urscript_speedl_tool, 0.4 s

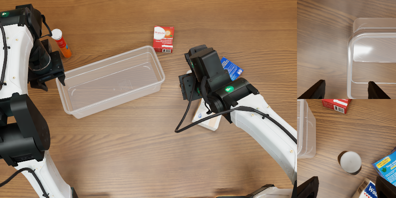R 126 782 330, -16 83 53, 96 0 29, 65. L -275 784 318, 6 98 -17, 94 0 34, 48. Camera 923, 0 94 33, 100 0 0

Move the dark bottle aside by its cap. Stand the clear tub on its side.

speedl(in_tool([-0.001, -0.002, 0.057, 0.00, 0.00, 0.00]), a=5) # right
rq_move(87) # right
speedl(in_tool([0.011, 0.002, 0.053, 0.01, -0.01, -0.01]), a=5) # left
rq_move(132) # left
